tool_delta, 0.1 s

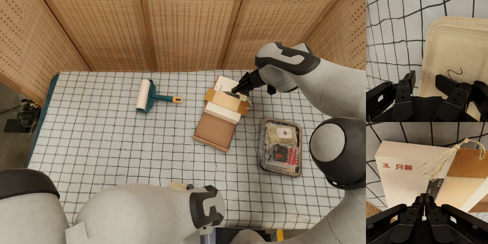R 255 806 477, -56 83 3, -23 -12 -96, 1. L 35 849 27, 9 85 51, -12 52 -85, 36. Camera 871, 1 93 36, 100 -1 0

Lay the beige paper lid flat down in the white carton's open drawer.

R498501497499500500499 L493517488500499502499
